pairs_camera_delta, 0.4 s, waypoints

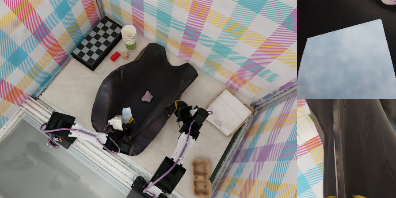R 149 22 1173, -40 -66 63, -19 74 65, 8. L -120 105 1198, 33 -75 57, 92 12 -37, 56. Camera 1293, 0 -29 -96

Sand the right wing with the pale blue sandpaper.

R: position x=-2 y=+0 z=+0 rotation rx=-0.5 ry=-0.6 rz=+0.1 grip=+52 | L: position x=+10 y=-20 z=-31 rotation rx=+0.2 ry=-0.2 rz=+0.1 grip=-39
